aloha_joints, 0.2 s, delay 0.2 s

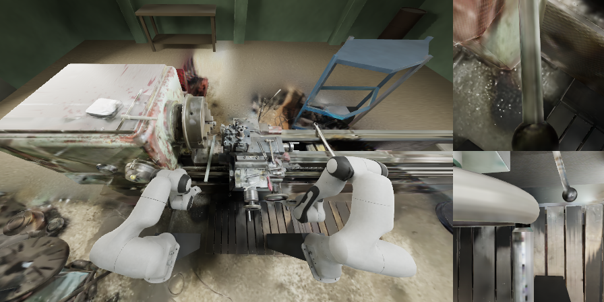R joints -10 63 1 -151 -13 214 48, 262 -441 -167, 1 14 -99, -1 -99 -14, 50. L joints -12 90 1 -110 -6 201 4, 362 406 -342, 5 5 -100, 57 -82 -2, 7. Camera 62 85 962, 53 0 -85, 0 -100 0
[-0.210, 1.563, 0.024, -1.912, -0.102, 3.514, 0.068, 0.09, -0.172, 1.098, 0.019, -2.632, -0.230, 3.731, 0.829, 0.65]

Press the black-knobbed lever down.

[-0.217, 1.637, 0.029, -1.800, -0.114, 3.488, 0.059, 0.11, -0.197, 1.053, 0.047, -2.669, -0.210, 3.688, 0.792, 0.65]
